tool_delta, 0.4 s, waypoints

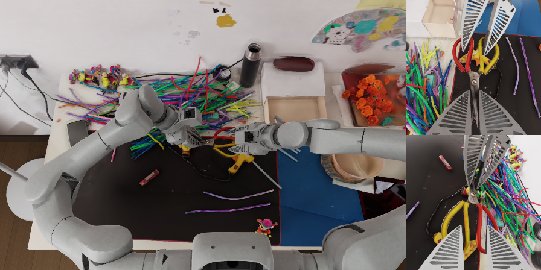R 87 1118 457, -50 82 28, -1 -33 94, 46. L -30 1113 453, 44 90 2, 5 -1 -100, 14. Camera 1256, -1 92 39, 100 1 0

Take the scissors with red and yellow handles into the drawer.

R500500500500500500454 L500500500500500500486
